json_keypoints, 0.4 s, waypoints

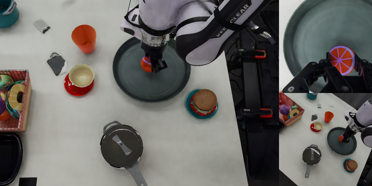R 507 -29 53, 2 -1 -100, -45 89 -2, 45. Camera 516 377 831, 3 -36 -93, -100 -7 0
{"arm": {"points": [504.6, -27.5, 172.7, 521.9, -58.0, 53.4, 492.3, 0.2, 52.1]}}

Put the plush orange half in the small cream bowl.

{"arm": {"points": [666.8, 12.9, 228.3, 668.3, 0.1, 108.4, 665.5, 25.1, 108.3]}}
